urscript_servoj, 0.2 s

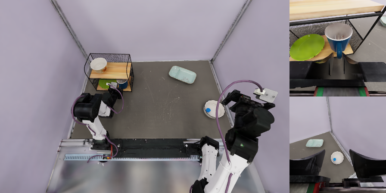R joints -26 25 54 -33 -1 0, 191 -394 341, 90 -42 -10, -42 -91 0, 91. L joints -2 104 19 78 10 1, 400 266 62, 97 -20 -14, -20 -98 0, 31. Camera -104 20 854, 49 6 -87, 5 -100 -3
servoj([-0.4622, 0.4308, 0.9346, -0.5818, -0.0215, 0.0031]) # right
rq_move(2) # right
servoj([-0.0323, 1.8218, 0.3353, 1.3550, 0.1714, 0.0209]) # left
rq_move(169) # left

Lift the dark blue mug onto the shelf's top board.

rq_move(0) # right
servoj([-0.0315, 1.8203, 0.3476, 1.3485, 0.1779, 0.0239]) # left
